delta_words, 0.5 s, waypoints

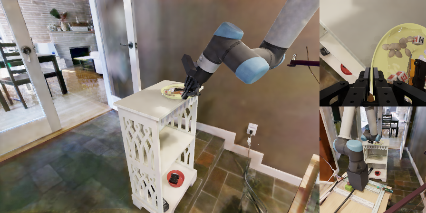R 102 242 630, -39 84 37, -11 -44 89, 4. Camera 278, -2 42 91, 100 4 0

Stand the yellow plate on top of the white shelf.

R right 1 down 6 near 1 tipaway 0 close 4
